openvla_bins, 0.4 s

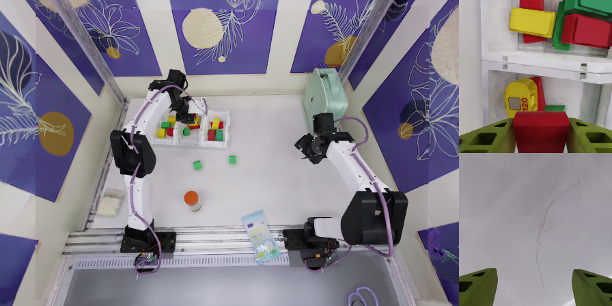R 308 -7 845, 1 11 99, 71 70 -8, 50. L -162 -162 916, 28 20 94, 1 98 -21, 31. Camera 853, -1 -51 -86

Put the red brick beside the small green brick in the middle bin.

128 128 128 128 128 128 138 128 128 130 129 130 130 56
